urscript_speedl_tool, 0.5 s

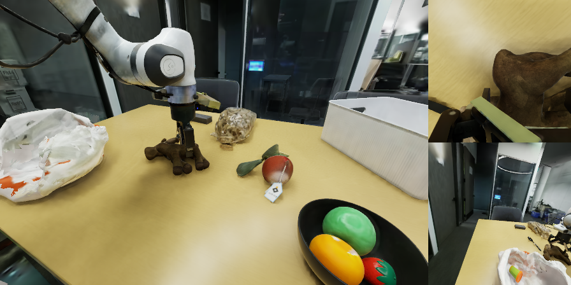R -99 300 519, -1 100 -2, 36 -2 -93, 84. Camera 340, -1 46 89, 100 2 0

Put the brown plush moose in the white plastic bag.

speedl(in_tool([0.001, 0.000, 0.005, 0.00, 0.00, 0.00]), a=5)
rq_move(11)
